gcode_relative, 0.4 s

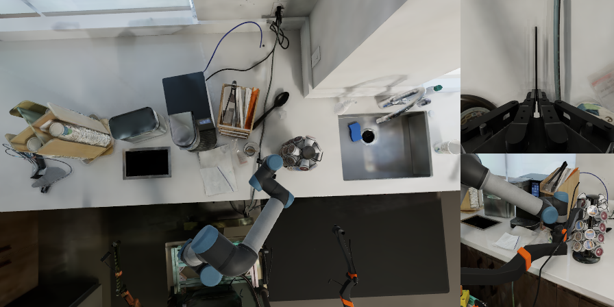R 557 -347 34, -1 1 -100, 30 95 1, 3. Camera 547 -138 1470, 6 0 -100, -7 -100 0

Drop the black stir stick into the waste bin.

G91 G1 X0.0 Y-0.1 Z15.5 A0.0 B0.0 C0.0 S0.3
